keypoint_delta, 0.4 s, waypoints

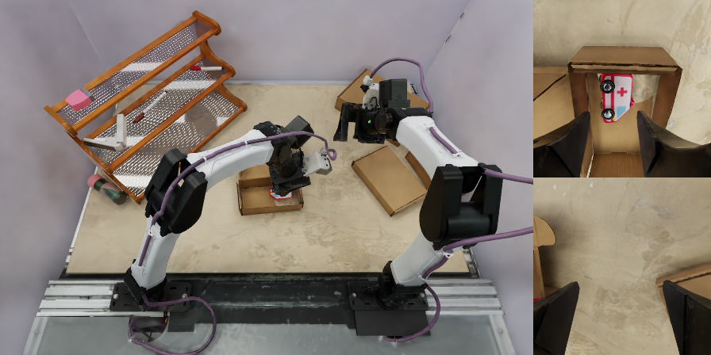R 249 731 543, -29 77 57, 95 28 11, 87. L 53 797 414, 32 95 4, 16 -1 -99, 48. Camera 861, 0 88 48, 100 -1 0

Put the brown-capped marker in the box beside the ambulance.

R500500500504501502496498501 L448441477491508555477488537
